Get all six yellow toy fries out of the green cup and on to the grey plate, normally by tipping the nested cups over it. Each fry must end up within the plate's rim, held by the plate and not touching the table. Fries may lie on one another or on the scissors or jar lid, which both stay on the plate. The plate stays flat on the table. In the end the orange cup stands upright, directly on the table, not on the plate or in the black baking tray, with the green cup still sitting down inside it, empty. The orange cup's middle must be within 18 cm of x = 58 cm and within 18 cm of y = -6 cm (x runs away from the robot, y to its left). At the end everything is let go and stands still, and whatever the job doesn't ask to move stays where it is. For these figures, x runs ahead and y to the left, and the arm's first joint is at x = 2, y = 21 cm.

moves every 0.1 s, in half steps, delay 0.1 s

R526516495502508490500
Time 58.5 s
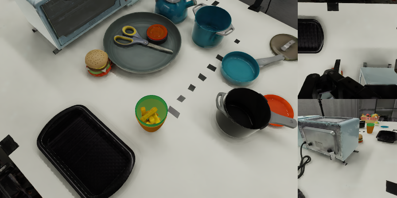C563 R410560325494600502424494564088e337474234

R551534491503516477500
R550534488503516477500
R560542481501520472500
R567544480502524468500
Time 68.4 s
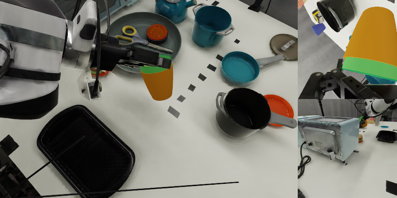C563 R508607332588546512454577544081e409493257

R510514567466462493490
R511518569467462491490
R513518570467460491490
R513520570470460490490
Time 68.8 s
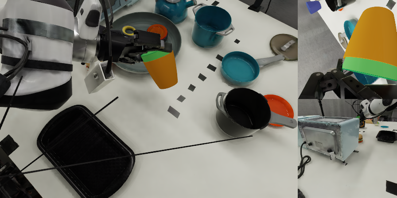C563 R509609342587544521452586519081e411496261

R513520570470462490490e521530532
R513522570468462489490e522532535
R513522570468464487490
R510516554478472491490
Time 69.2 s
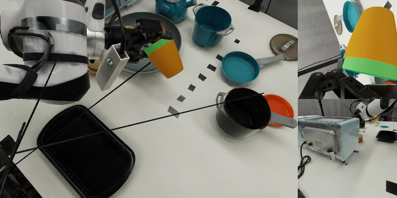C563 R510612351585543530456590495081e414500265

R509516547481476492490
R509514541483478493490
R508512538485480494490
R508510533487482495490
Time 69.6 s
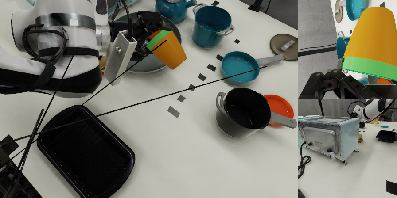C563 R511614358583543535462590481081e416503268

R507510531491484496490
R507508526493486497490
R505508524493488497490
R504508523493488495490
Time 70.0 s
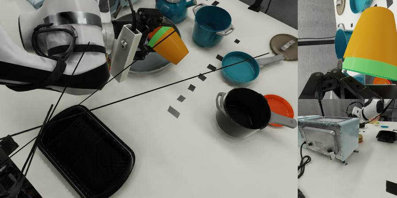C563 R511616361582543538466590473081e418506269

R504506523493488495490
R503506519496490498490
R504502512498494499490
R503500508
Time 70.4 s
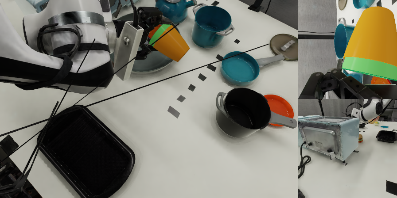C563 R512617364581542541469590468081e418507270

R502498505
R500498504
R500498504
R500498504
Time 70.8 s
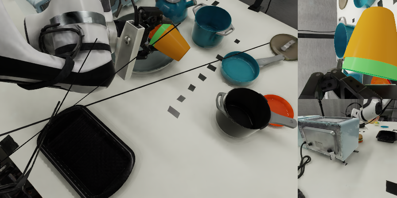C563 R512617364581542541470590468081e419508271

hold
hold
hold
hold
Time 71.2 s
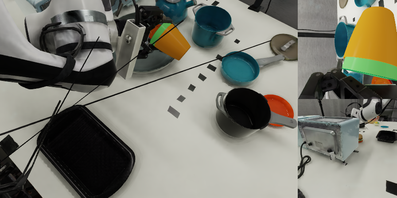C563 R512617364581542541470590467081e419508271

hold
hold
hold
hold
R497502501490494494490
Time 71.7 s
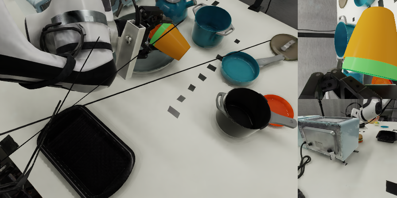C563 R512617364581542542470590468081e419508271

R496504505478488485490
R493504506468484478490
R493504506461482473490
R495500507460480471490
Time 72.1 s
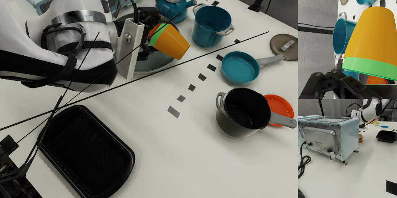C563 R510619366580542543479587454081e418508274

R497498503459480468490
R498492499457482467490
R496490498458482466490
R494486498458482466490
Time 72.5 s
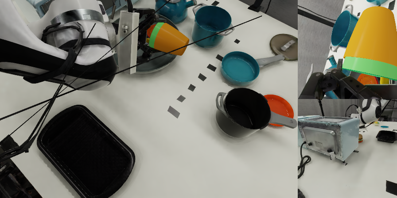C563 R510621367581540544494579439081e417508277

R493484495458482466490
R492484493458484466490
R491484490458484466490e472478527
R487482488458484466490e470476527
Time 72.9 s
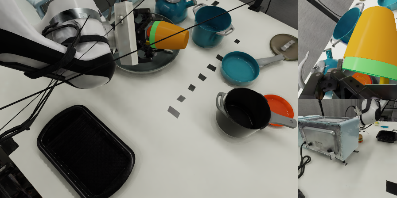C563 R510622368582537544510566425081e415508281

R486478488458484466490
R484472485458484466490
R484470481458486466490
R484472476458486466490
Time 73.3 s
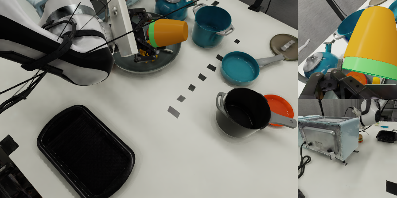C563 R509620369583534545526548416081e413507285

R483472474456486465490
R482478475468490472490
R483482478480496481490e476476505
R484484481488498487490e481478503
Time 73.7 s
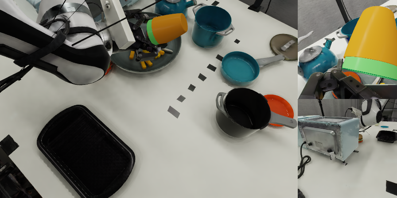C563 R509619368584531545536531412081e410506287

R486486481493500491490
R488486482495500491490
R489488480494502493490
R488490482495502496490
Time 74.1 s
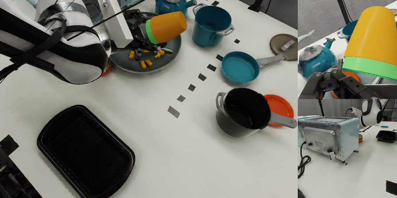C563 R508618367584530545537528411081e409505287

R491494485
R496496490
R500500494
R503502497
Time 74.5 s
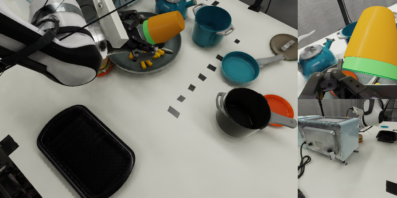C563 R507617366585529545538526411081e408503287

R505504498
R504504500
R504504500
R504504502
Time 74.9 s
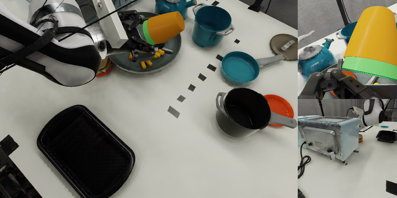C563 R507617365585530544537526411081e408503287

R503504503
R503502503
R503502503
R502502505
R506492496512508507490
R512480487524516514490
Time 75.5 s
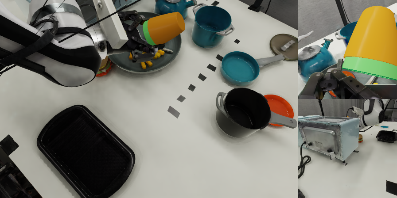C563 R507617365585530543536527411081e408503286

R516472476535522521490
R515464469542524524490
R511462461546526525490
R505466457545526527490
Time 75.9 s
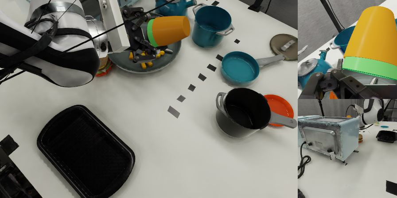C563 R511613361588530537521545413081e409501283

R496470451547526528490
R491474449547526528490
R486476445548526526490
R485478442546526525490e473462476
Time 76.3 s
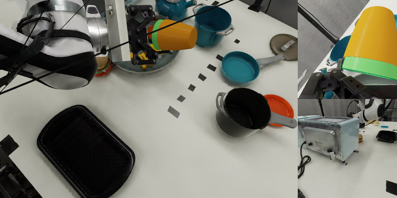C563 R513609354590532531504564424081e408499279

R483480441547526523490e470462477
R481478440547526523490
R480480438547528521490
R479480435547528521490
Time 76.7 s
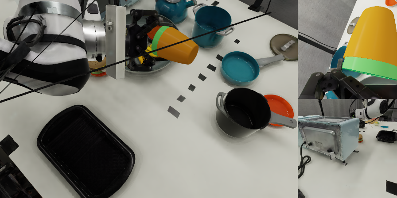C563 R513607346591534525487579440081e406495276

R479482435549528522490
R476484436550528520490
R476486436549528518490
R475488438549528518490
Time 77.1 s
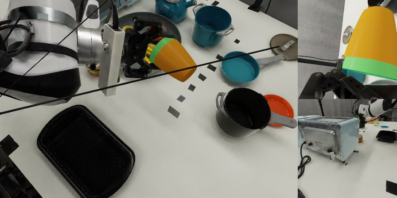C563 R513606336591536519472589463081e404492272

R475488440549528518490
R477488441550530516490
R476490443548530515490
R474490446549530513490
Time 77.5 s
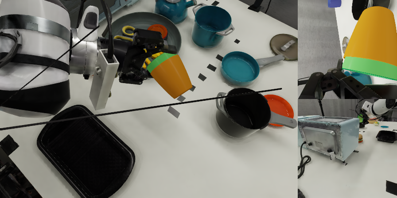C563 R512605326591539512462592492081e402489269

R474492448549530513490
R475492451549530511490
R476494452549530511490
R476496453548530509490
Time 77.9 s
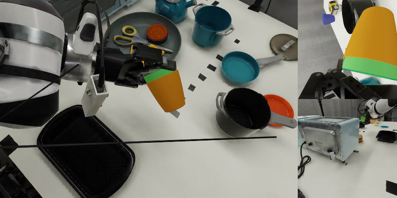C563 R510606320591541507458589516081e401488266

R477496456548532509490
R478498459548532509490
R478498463549532507490
R479498466550532505490
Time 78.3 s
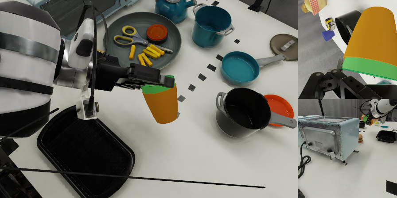C563 R509607314590544501460581543081e400487265

R480502468548532504490
R482502471549534502490
R483504474547534502490
R484504476548534500490
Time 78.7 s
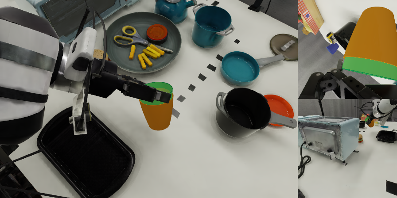C563 R507609309588547496467567566081e400486263

R487508478546534499490
R489510480546536497490
R492516484546536497490
R492522488546536497490
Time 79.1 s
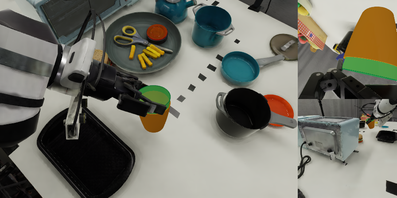C563 R506610306587548491480550584081e400486263

R493528491545536497490
R495532491545538497490
R498536495536530497490
R501536498528522496490
